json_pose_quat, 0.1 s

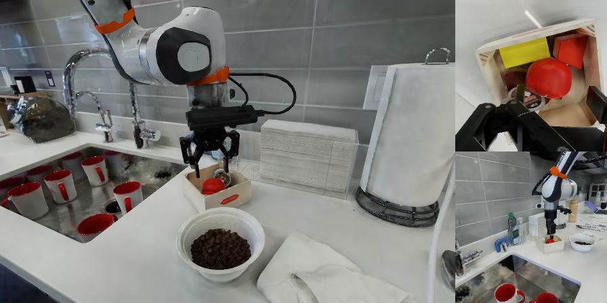R 472 -83 81, 0 0 -100, -71 70 0, 68. Camera 54 -351 353, 81 43 -40, 46 -89 -3
{"arm": {"position": [0.472, -0.083, 0.081], "rotation": [0.001, -0.385, 0.923, -0.001], "gripper": 0.068}}

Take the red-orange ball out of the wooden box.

{"arm": {"position": [0.476, -0.083, 0.053], "rotation": [-0.001, -0.389, 0.921, -0.001]}}
